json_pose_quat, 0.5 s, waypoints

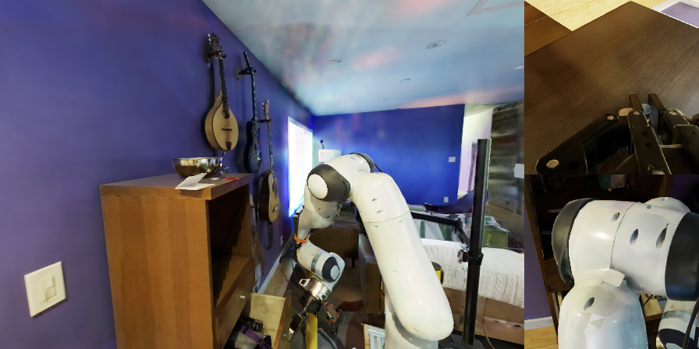R 347 -64 27, 42 67 -61, -10 71 70, 13. Camera 134 599 694, 41 -91 -11, -91 -40 -3
{"arm": {"position": [0.347, -0.064, 0.027], "rotation": [0.219, 0.040, 0.897, 0.382], "gripper": 0.013}}

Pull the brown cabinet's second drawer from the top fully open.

{"arm": {"position": [0.277, -0.072, 0.028], "rotation": [0.214, 0.036, 0.899, 0.380], "gripper": 0.000}}
